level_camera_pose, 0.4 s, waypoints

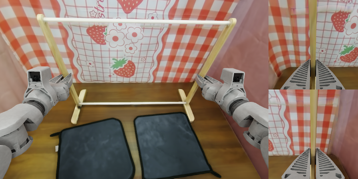R 324 404 463, -4 34 94, 100 0 4, 16. L -275 405 438, -4 34 94, 100 1 4, 16. Camera 609, 3 74 67, 100 -4 0
R581601366496534594600500504016 L431601359496534594600501504016

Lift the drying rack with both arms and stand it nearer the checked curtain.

R581593368496534594600500504000 L431593362496535594600500504000
